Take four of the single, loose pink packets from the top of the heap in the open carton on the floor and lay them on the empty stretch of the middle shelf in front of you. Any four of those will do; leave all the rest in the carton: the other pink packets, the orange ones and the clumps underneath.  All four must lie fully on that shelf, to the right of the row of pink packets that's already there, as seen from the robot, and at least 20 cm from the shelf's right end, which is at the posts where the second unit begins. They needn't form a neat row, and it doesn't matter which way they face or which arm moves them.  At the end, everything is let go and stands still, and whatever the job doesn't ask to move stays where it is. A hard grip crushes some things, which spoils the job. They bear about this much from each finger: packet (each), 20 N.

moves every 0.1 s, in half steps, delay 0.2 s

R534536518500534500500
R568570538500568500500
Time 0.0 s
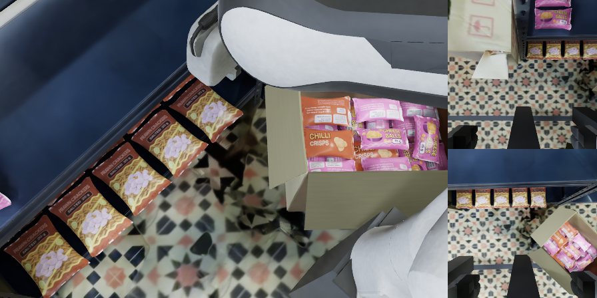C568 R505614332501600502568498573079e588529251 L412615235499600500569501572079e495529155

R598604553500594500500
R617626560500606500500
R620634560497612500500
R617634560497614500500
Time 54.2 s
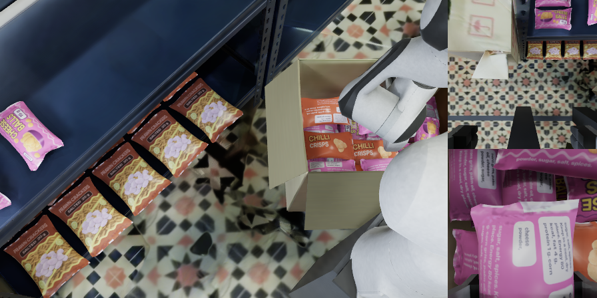C568 R603776385501600509502509400061e593625349 L412615235499600500569501572079e495529155

R491432472494500502500
R493456476494502502500
R497470478494502502500
R497478482
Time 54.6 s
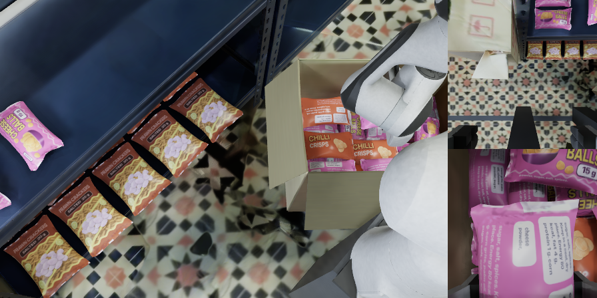C568 R602766384500600508502508400061e594615351 L412615235499600500569501572079e495529155

R497478485
R499480488
R499482491
R499486496
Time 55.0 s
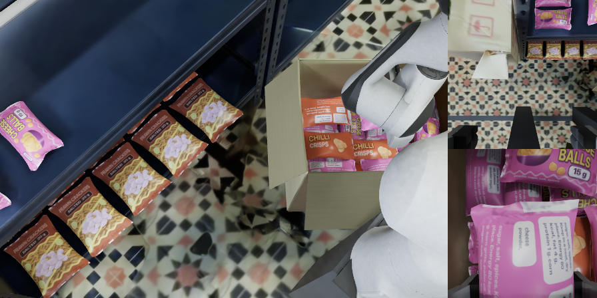C568 R601765382500600507502507400061e594614351 L412615235499600500569501572079e495529155

R500494497
hold
R498506501
R498508501
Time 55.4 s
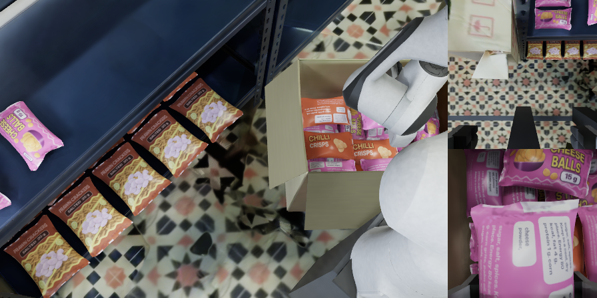C568 R602762381500600506501506400061e594611351 L412615235499600500569501572079e495529155

R500506503
R500506503
R501506504
R501506504
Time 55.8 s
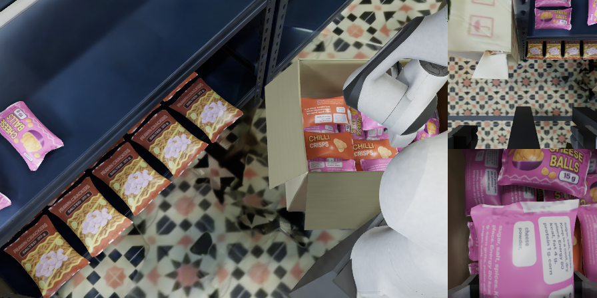C568 R601762381499600506501506400061e594610351 L412615235499600500569501572079e495529155

R501506504
R501506504
R484452499502492499500
R468400493502484499500
R449350482500478497500
R433312471499474498500
R412298454498466497500
R396300441496460498500
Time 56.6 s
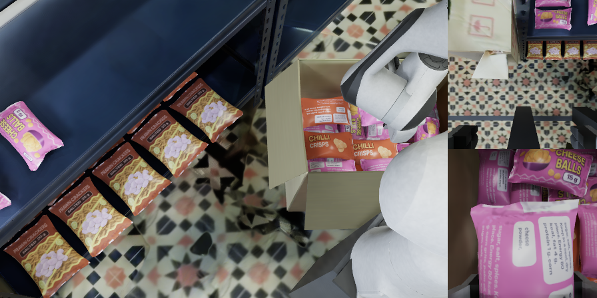C568 R598754382499600507508507401061e592602351 L412615235499600500569501572079e495529155

R374320424497442495500
R357342414497426495500
R343370407498418494500
R334390406499414496500
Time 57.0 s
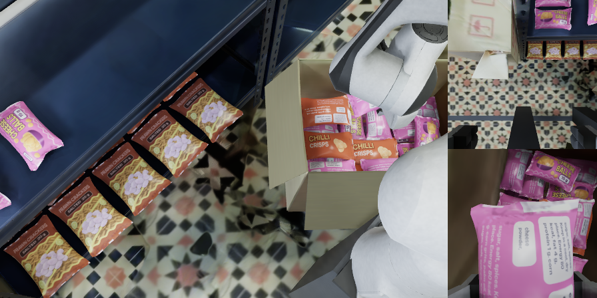C568 R582729378498600506531506405061e582578350 L412615235499600500569501572079e495529155

R331402408499414496500
R333408411500414497500
R336410415502414496500
R336408419502412496500
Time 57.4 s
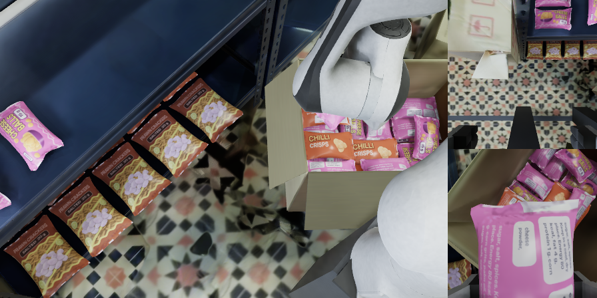C568 R556715366498600503567503426061e562563345 L412615235499600500569501572079e495529155

R339408419500412497500
R341408418500414497500
R346408422499414496500
R350408424499414496500
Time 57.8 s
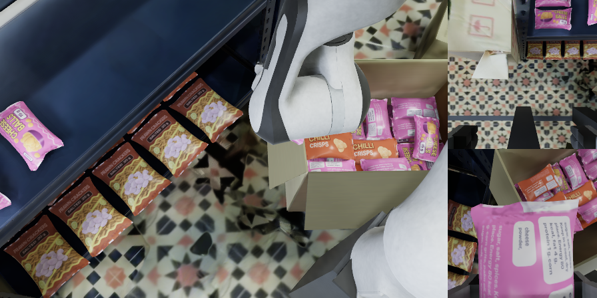C568 R529705355498600502592503462061e542553334 L412615235499600500569501572079e495529155

R349408427499416496500
R349410427502416496500
R345416438502416496500
R341422447502416496500
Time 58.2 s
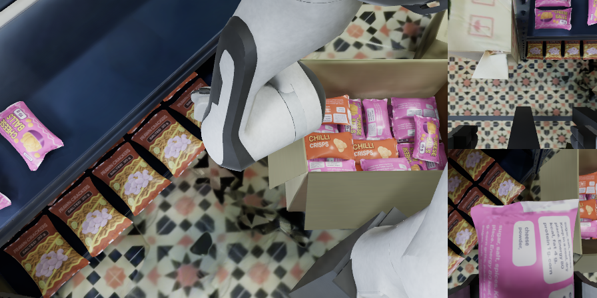C568 R503694343499600500600501504061e529543316 L412615235499600500569501572079e495529155

R337434469500420497500
R332444490502426496500
R332462522502440496500
R329478541503454498500
